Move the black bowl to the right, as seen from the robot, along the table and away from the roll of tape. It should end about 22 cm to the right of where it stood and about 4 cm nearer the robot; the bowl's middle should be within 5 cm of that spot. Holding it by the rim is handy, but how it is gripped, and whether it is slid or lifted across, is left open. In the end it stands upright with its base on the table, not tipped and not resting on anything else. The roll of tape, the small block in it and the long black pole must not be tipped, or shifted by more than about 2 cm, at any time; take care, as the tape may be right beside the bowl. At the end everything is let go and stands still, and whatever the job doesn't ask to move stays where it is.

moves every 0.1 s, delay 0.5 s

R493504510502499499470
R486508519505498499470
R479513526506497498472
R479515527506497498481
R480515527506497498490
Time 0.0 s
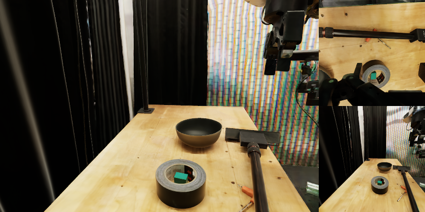C518 R561519352489597479474477406081e685467337

R488508516504498499500
R489510515504498499500
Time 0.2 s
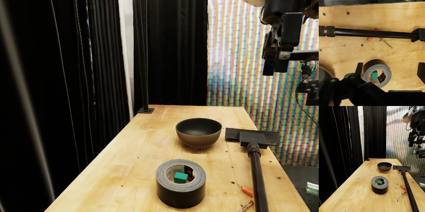C518 R559521356490598483475481405069e682465338

R487513520506497499500
R481521526507497498500
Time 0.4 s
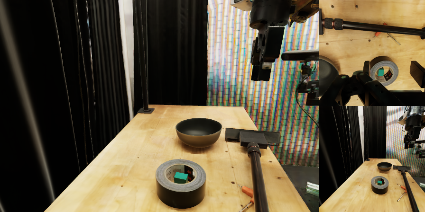C518 R555524361492599487477485404052e677461338

R486514516504498498500
R489513514504498499500
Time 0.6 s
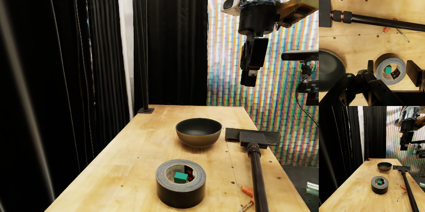C518 R551527366493599490478489403050e673459339

R489516517505497499500
R484527522507497498500
